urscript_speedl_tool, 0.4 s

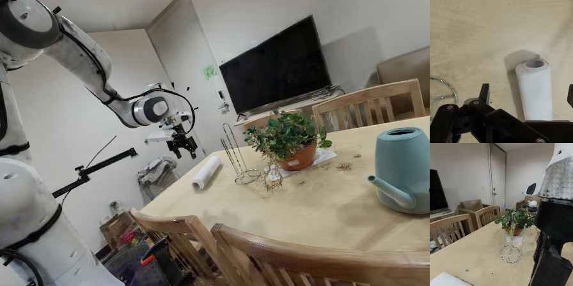R -236 223 896, -9 98 17, -81 -17 56, 84. Camera 426, -10 22 97, 91 40 0

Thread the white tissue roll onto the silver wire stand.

speedl(in_tool([-0.064, 0.056, 0.206, -0.20, -0.09, -0.32]), a=5)
rq_move(0)
